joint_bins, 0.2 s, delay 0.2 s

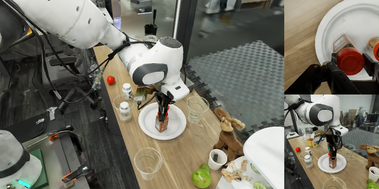R joints -10 18 1 -120 -1 138 30, 577 -84 99, 0 1 -100, 62 78 0, 44. Camera 251 -506 742, 34 62 -70, 88 -48 0

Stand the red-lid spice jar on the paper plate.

127 124 128 134 129 119 127 184
